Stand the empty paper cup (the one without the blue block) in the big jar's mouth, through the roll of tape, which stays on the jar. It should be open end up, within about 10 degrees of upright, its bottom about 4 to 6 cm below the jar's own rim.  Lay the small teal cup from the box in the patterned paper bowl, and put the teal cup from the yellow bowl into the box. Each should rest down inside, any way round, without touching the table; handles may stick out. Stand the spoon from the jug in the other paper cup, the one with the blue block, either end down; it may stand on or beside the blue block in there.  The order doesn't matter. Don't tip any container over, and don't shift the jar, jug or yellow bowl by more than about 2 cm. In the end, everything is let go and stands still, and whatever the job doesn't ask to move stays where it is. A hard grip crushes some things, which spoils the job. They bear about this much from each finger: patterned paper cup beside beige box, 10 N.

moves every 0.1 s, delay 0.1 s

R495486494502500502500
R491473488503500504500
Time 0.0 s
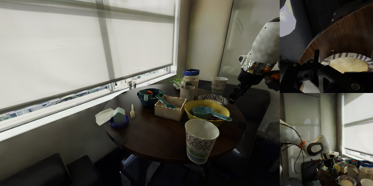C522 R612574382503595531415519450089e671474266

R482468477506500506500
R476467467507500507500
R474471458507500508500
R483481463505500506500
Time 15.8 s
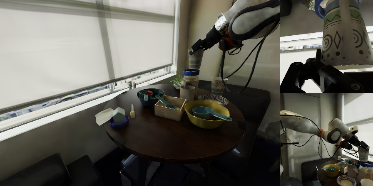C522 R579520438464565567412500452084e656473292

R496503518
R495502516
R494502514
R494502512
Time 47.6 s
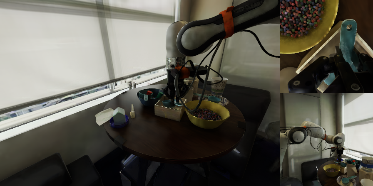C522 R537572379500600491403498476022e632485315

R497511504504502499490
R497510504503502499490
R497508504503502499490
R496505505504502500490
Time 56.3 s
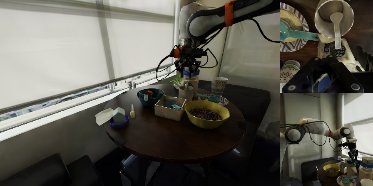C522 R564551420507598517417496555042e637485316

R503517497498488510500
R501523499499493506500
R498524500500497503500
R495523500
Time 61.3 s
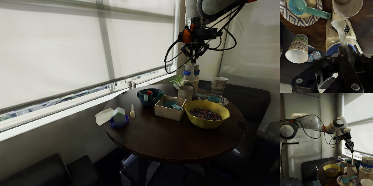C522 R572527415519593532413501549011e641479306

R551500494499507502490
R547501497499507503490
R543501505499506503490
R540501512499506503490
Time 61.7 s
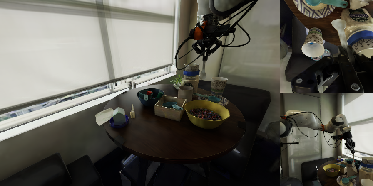C522 R587525415523593530417502556011e646476302

R536502516499505503490
R535503520499504503490
R534503522499503503490
R532503524499503503490
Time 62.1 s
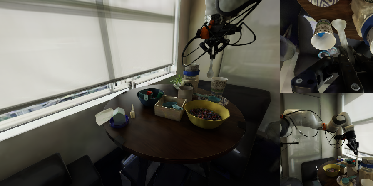C522 R600525421525593528422502563011e649476302

R532505523499501504490
R529507521499499504490
R525507519499498504490
R521508515500497503490
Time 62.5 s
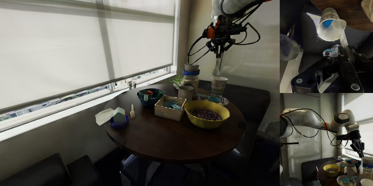C522 R612525427526593527425502566011e651476303

R512507510500497503490
R509508507500497503490
R508508505499497503490
R508508504499497503490
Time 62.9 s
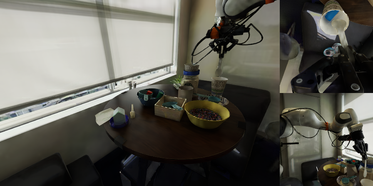C522 R618526430526593527425502566011e652476304

R508507504500497503490
R507507504500497503490
R507507503500497503490
R507506503500497503490
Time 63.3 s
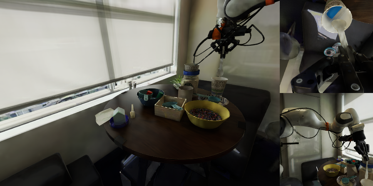C522 R621527431526593527425502566011e652476304

R506506502500497503490
R504505501500497503490
R501504500500497503490
R499504499500497503490
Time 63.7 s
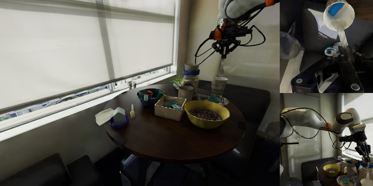C522 R623527432526593527425502566011e652476304

R499503499500497504490
R499503499500497504490
R499503499500497503490
R500503498500497502490
R499502497
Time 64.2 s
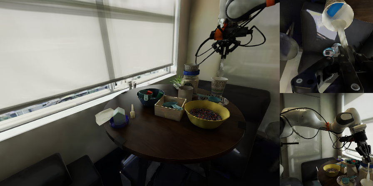C522 R623528433524593527424501565011e653476304

R499501497
R498500497
R498499498
R499500500
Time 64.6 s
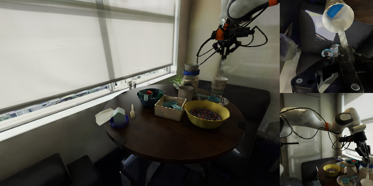C522 R623528432523593527423500564011e654476303

hold
hold
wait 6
R499504504499492500490
R499509507499484500490
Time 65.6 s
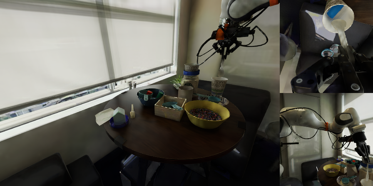C522 R623528432523593527422500563011e654475303

R500513509499478501490
R501515508498475501490
R502515506498474500490
R503514504499473500490
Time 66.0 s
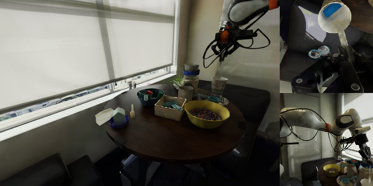C522 R622532436516594531411500545011e654475303

R502513503499473500490
R503513502499472500490
R503513502499472500490
R503513502499472500490
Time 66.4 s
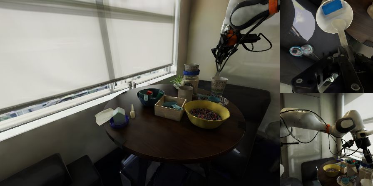C522 R621537439507594533402501518011e655475303

R503513502499473500490
R502513501499473500490
R502518501499480500490
R501524502499486500490
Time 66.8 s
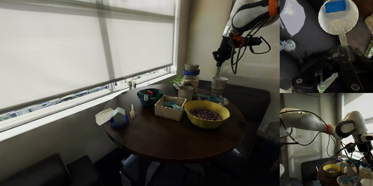C522 R622541440497595532400501491011e656475303

R501529501499492500490
R500529501500496500490
R500526501
R500517500
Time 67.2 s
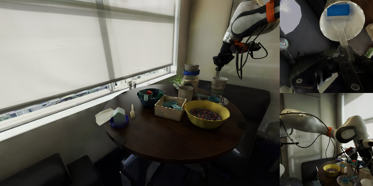C522 R622549440495595531402500482011e656476304

R501513500
R501511500
R501511500
R501511500
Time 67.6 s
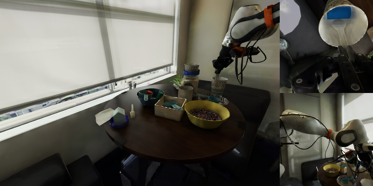C522 R622553440495595531402500482011e656476305

R502511500
R502511501
R502510501
R501507501
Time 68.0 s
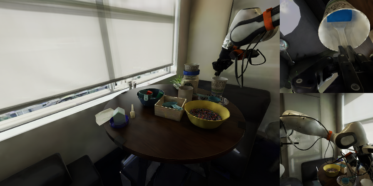C522 R622556440495595531402500482011e656476305

R501504501
R501502501500500500525
R501501501500500500525
R501501501500500500524
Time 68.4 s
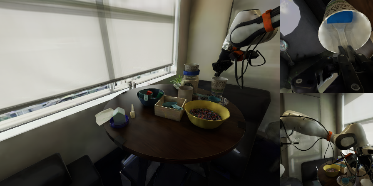C522 R622557440495595531402500482017e656476305

R501501501500499500515
R499501501500499500505
R498501500
R497501500
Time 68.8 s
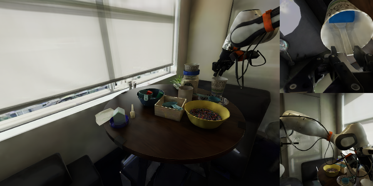C522 R623557440495595531402500482037e656476305

R498501500
hold
hold
hold
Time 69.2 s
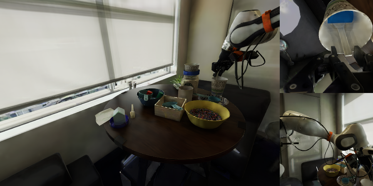C522 R622557440494595531402500481037e656476305

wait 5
R500488496
R501477493
R502459490
R502444487
R503441488
R502445490
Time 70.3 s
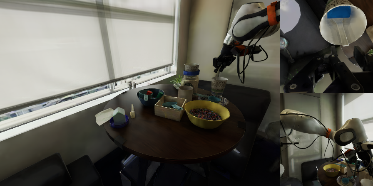C522 R622548439494594533402500481037e657475302

R502464493
R501481495
R501493496
R501498496
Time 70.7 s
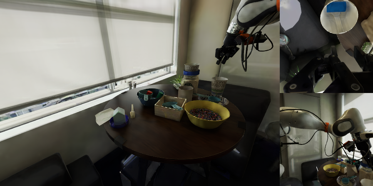C522 R623537438494594533402500481037e658474300

R501498498
R500498500
R500498501
hold
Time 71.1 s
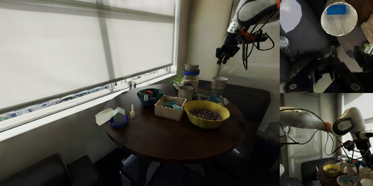C522 R623537437494595531402500481037e658474300

hold
hold
hold
hold
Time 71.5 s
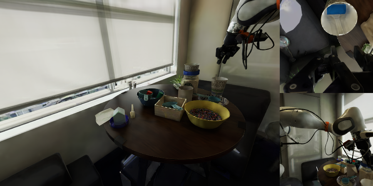C522 R623537437494595531402500481037e658474300

hold
hold
hold
hold
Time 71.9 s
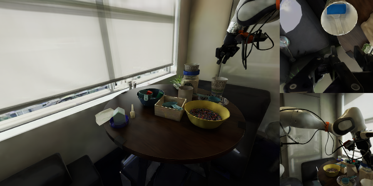C522 R623537437494595531402500481037e658474300

hold
hold
hold
hold
